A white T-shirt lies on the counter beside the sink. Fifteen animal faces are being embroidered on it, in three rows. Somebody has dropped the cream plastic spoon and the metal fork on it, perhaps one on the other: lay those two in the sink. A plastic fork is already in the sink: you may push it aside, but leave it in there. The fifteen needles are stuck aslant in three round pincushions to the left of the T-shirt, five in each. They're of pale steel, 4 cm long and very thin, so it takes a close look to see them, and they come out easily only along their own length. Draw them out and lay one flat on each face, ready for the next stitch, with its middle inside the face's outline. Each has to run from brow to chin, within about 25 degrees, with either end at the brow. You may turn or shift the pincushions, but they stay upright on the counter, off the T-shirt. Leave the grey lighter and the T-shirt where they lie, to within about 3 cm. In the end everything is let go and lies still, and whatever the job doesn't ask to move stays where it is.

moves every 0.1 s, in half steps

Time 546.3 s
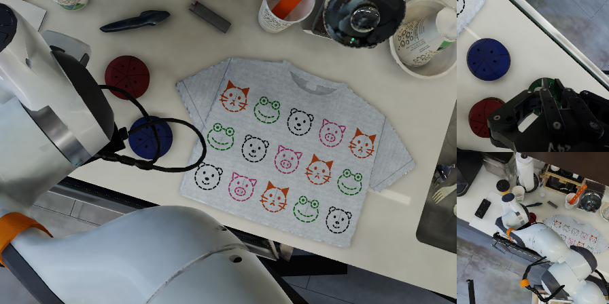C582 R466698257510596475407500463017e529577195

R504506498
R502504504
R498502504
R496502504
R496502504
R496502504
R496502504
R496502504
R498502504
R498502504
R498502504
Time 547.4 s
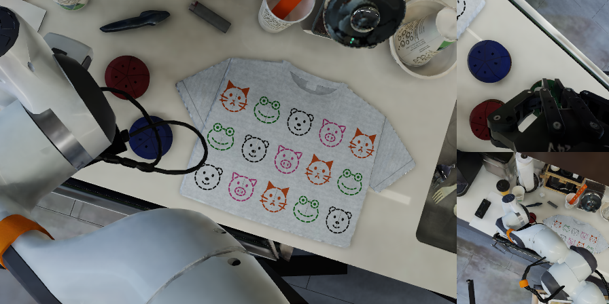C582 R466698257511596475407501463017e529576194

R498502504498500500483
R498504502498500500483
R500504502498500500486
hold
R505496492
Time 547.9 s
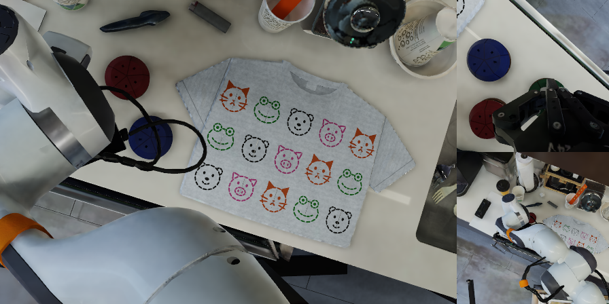C582 R466698257510596475407501463002e529576194

R510488483
R512480475
R517472465
R526456456
R533440449500502500498
R555434449506512503498
R577434451512524503498
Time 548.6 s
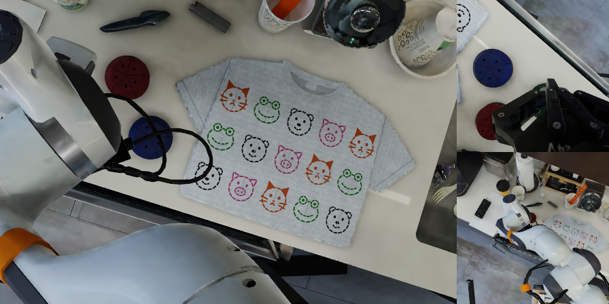C582 R468693254509596475406500466002e532570191

R597452452516532505498
R611472450518538506498
R617488444520540504498
R620498443520540504498
R616504440522540504498
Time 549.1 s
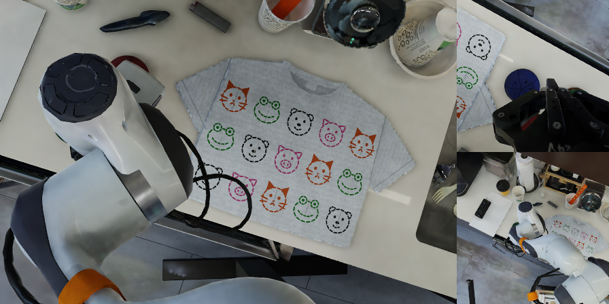C582 R485691251503599485401501488002e541557183

R612504442522540504498
R612504442522538502498
R610504444520538500498
R607504445520538500498
R603504447522536498498
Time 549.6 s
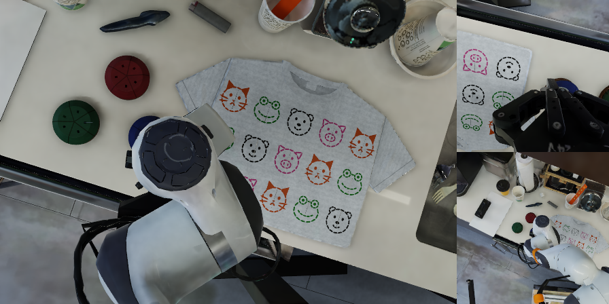C582 R503695246500600496401501514002e548550176

R577498453516524497498
R562506455514518497498
R550512460512516499498
R545518466510514499498
R541518468508510499498
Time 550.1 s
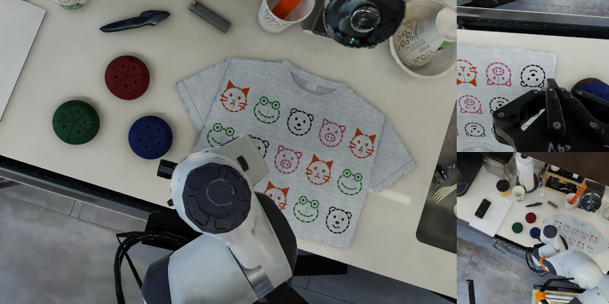C582 R514699242502600503404501528002e550548173

R535514471508508499498
R526512474508506501498
R520510476506504501498
R514512477
R512514479
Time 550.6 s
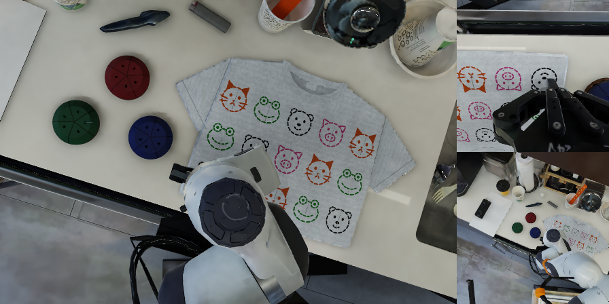C582 R518702240502600505405501532002e550548174

R510518481
R508520483
R508516483
R505510484
R503504484
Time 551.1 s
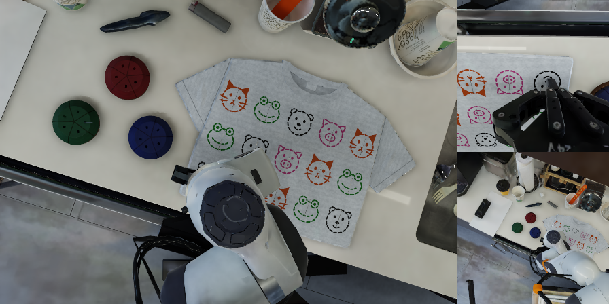C582 R519705240503600505405501532002e549549175

R503500486
R503498486
R503498486
R503498486
R503498486
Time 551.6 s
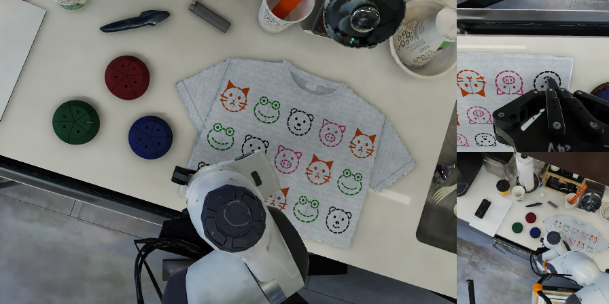C582 R519705240502600507405500532002e549549175

R503498486
R503498488
R503498492
R500498496
hold
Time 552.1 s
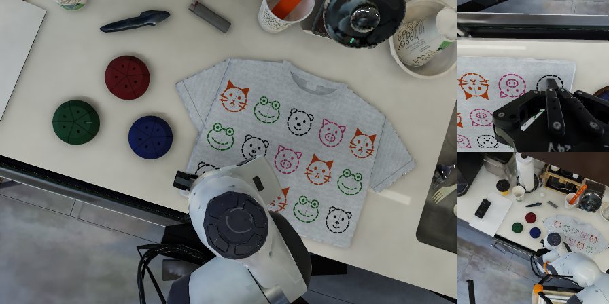C582 R520705238503600506405500531002e549549175

hold
R498498504
R498498504
R498498504
R500498504
R500498504
R500498504
R500498504
R500498504500502500515
R498500502500500500515
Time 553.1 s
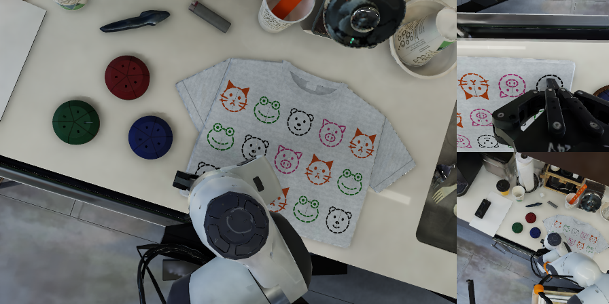C582 R520705238502600506405500532008e550549174

R498500502500500500513
hold
R496480504500498500500
R491458505498496500500
R469440511494482499500
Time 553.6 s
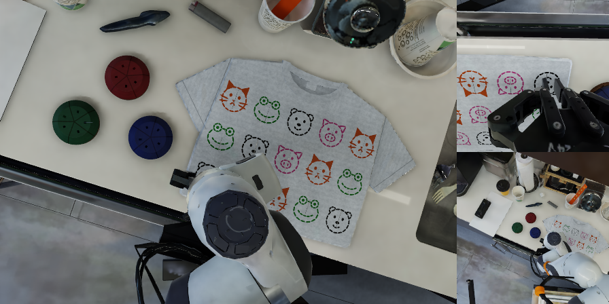C582 R519702239502600506405500531017e551548173

R450428518492468501500
R434434524488454501500
R429444528486448503500
R429464528484446501500
R431478528482444500500
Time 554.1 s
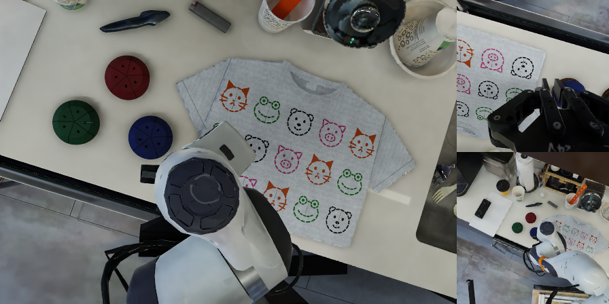C582 R507689243501600501400501504017e553546170

R431494526482442500500
R431508528480442500500
R431518530480442498500
R429522530480442496500
R427524532480442496500
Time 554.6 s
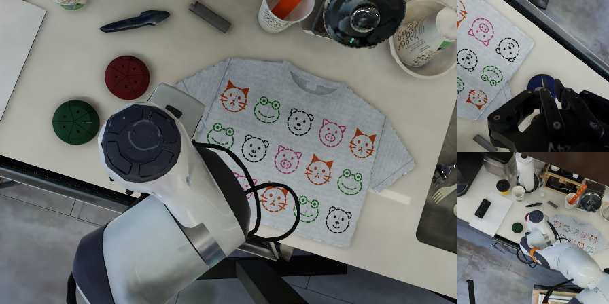C582 R496686247504600493405501469017e549550176

R427524532480442494500
R431524534483442492500
R432524536483440492500
R432524536483440490500
R430524536485440491500
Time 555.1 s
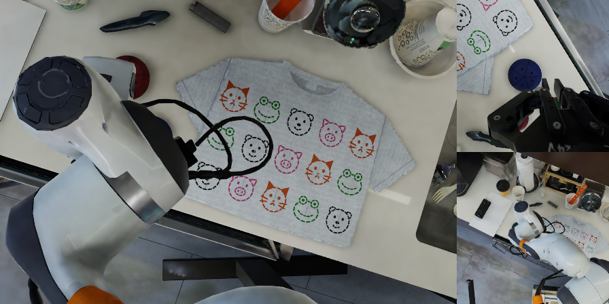C582 R484686252513598486421501438017e541558183

R429524536485440491500
R427526536485440489500
R427526534487440487500
R425526533487440487500
R423526531489440487500
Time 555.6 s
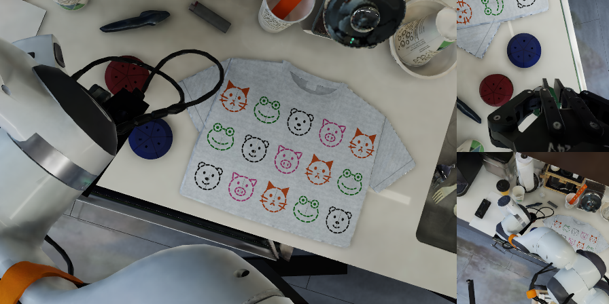C582 R474686257525596486447501415017e533568190

R425526531489440487500
R442526525491456489500
R446528521493460489500
R452526520493462489500
R454524518495464491500
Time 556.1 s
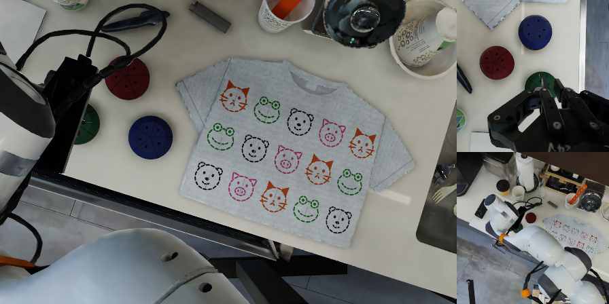C582 R465687262534594491471502404017e526579193

R457524514495468493500
R461524511495472493500
R465522507495474493500
R465522505497476494500
R465522505497476494500
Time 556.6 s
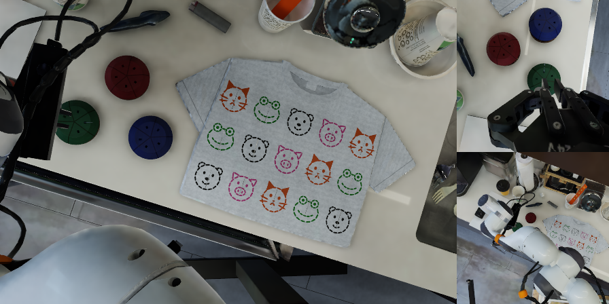C582 R461687264538592495483502401017e522585194

R466522503497476494500
R472524501496480496500
R478524498496484496500
R484524497496488498500
R486522495496490498500
